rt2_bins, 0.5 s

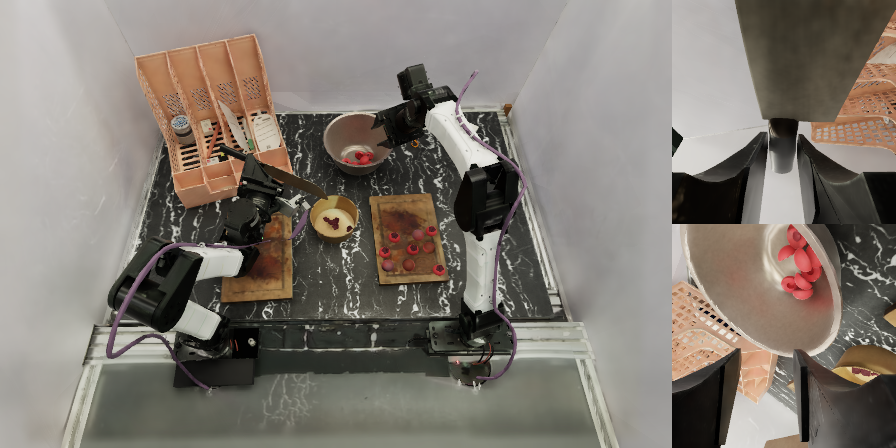R 499 -118 180, 47 21 -86, -79 -33 -52, 42. L 379 209 229, 99 -16 4, 9 31 -95, 22. Camera -203 23 971, 48 -1 -88, -4 -100 -1

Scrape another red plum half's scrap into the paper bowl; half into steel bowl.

0 81 97 128 117 148 132 136 128 128 128 128 128 128 255
